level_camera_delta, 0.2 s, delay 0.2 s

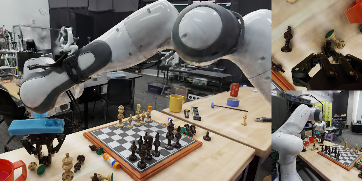R -284 397 545, 1 100 -3, -98 1 -21, 27. Camera 412, 1 24 97, 100 -6 0

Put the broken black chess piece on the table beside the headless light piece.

R493502506504500501473
